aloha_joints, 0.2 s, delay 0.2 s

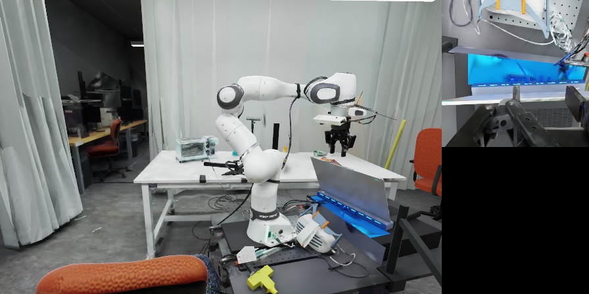R joints -46 50 -149 -141 26 97 -37, -13 -348 420, 2 -6 -100, 99 16 1, 54. Camera -811 379 665, 95 -22 -22, -22 -98 0
[-0.804, 0.870, -2.609, -2.463, 0.452, 1.699, -0.644, 0.62]

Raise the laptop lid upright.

[-0.805, 0.856, -2.511, -2.725, 0.628, 2.056, -0.802, 0.64]
